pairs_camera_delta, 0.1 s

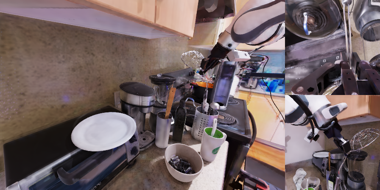R 345 -130 661, -26 63 74, -89 13 -43, 11. Camera 486, 2 -94 -34

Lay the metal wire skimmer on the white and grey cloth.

position x=-9 y=-35 z=-51 rotation rx=-4.5 ry=+1.6 rz=+1.2 grip=-11
